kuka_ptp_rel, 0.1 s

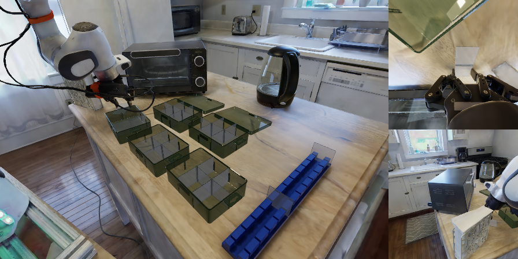R joints -14 21 28 -146 24 187 -43, 521 123 12, 34 19 -92, -51 86 -1, 53. Camera 9 -560 384, 71 45 -54, 52 -85 -4

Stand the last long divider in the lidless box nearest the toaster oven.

PTP_REL {A1 -0.23, A2 0.09, A3 0.18, A4 -0.08, A5 -0.13, A6 0.26, A7 0.00}
GRIP(40.0)
